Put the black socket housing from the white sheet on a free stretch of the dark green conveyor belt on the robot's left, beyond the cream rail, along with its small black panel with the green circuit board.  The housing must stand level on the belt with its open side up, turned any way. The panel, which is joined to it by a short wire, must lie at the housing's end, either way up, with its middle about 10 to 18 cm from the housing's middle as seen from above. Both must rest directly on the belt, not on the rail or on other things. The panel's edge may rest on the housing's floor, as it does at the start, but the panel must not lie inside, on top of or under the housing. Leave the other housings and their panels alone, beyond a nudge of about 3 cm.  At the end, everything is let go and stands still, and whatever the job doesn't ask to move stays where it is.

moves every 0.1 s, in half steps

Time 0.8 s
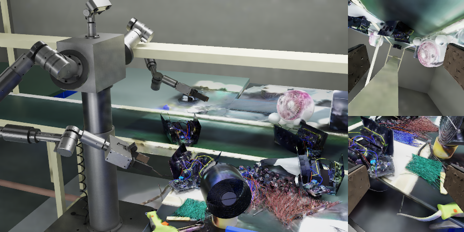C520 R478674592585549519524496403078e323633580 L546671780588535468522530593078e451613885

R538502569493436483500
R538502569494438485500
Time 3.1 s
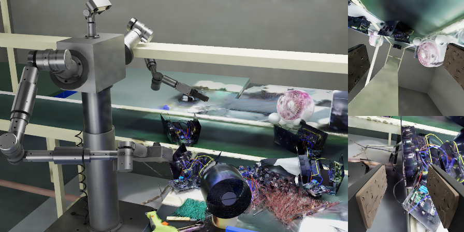C520 R493687625543555571590478463039e371646554 L546671780588535468522530593078e451613885

R518538542485490506495
R519530535493496503500
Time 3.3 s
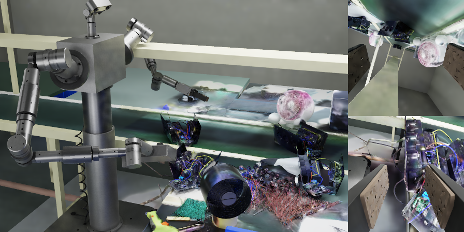C520 R495690629540560570592478467037e377647554 L546671780588535468522530593078e451613885

R517524530
R515518524
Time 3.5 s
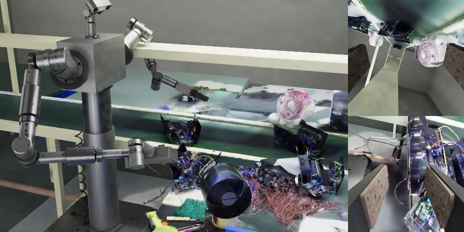C520 R496694632539560570592478467037e379649555 L546671780588535468522530593078e451613885

R507512517
R505508511
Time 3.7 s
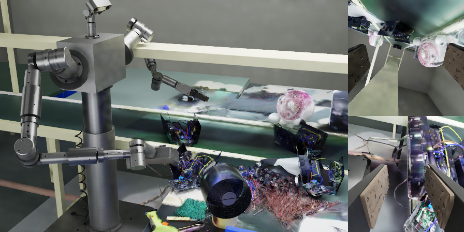C520 R497695633539560570592478467037e380650556 L546671780588535468522530593078e451613885

R502504506
hold
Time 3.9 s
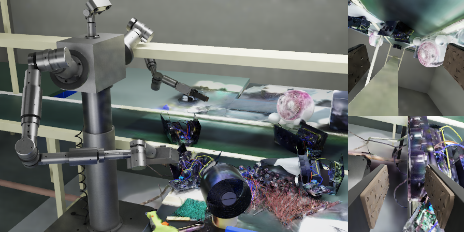C520 R497695634539560570592478467037e380650556 L546671780588535468522530593078e451613885

hold
hold
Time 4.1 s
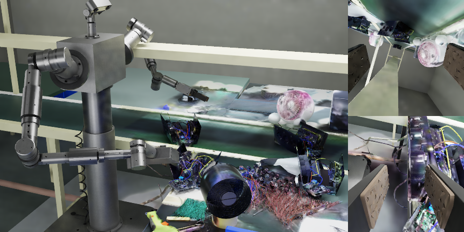C520 R497695634539560570592478467037e380650556 L546671780588535468522530593078e451613885

R500500500500500500464
R500500500500500500464
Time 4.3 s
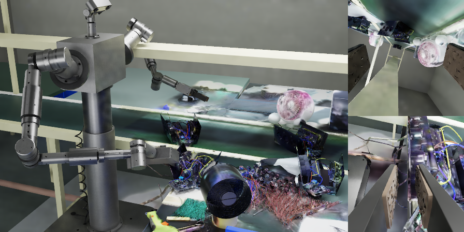C520 R498695634539560570592478467010e380650556 L546671780588535468522530593078e451613885

R500500500500500500483
hold
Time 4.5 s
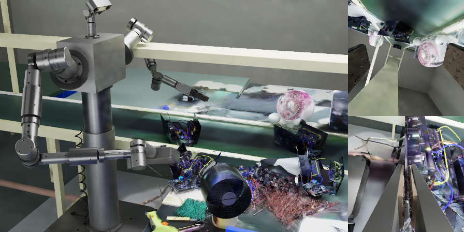C520 R498695634539560570592478467003e380650556 L546671780588535468522530593078e451613885

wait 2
R500492500
R500484500
R501468502
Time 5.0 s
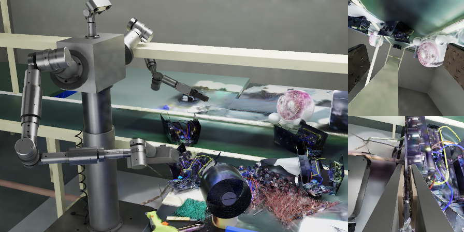C520 R497693634538561569592480467003e381649556 L546671780588535468522530593078e451613885

R502454506
R508444510
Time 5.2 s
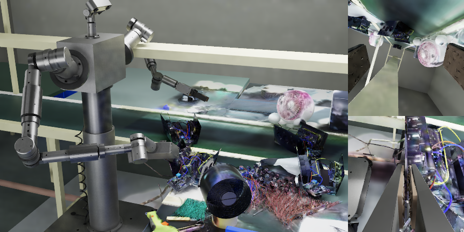C520 R497688635538561569592480467003e382649555 L546671780588535468522530593078e451613885

R513440514
R510456513
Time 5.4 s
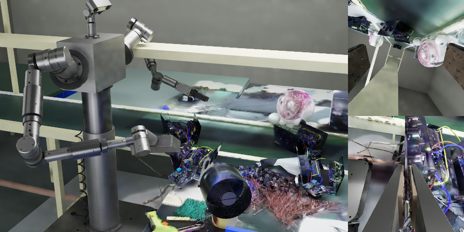C520 R498684636538561569592480467003e384648554 L546671780588535468522530593078e451613885

R508472508
R504488505
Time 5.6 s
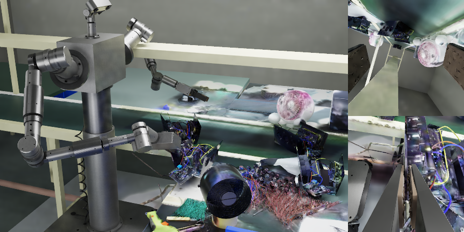C520 R499680637538561569592480467003e385648553 L546671780588535468522530593078e451613885

R503496501
hold
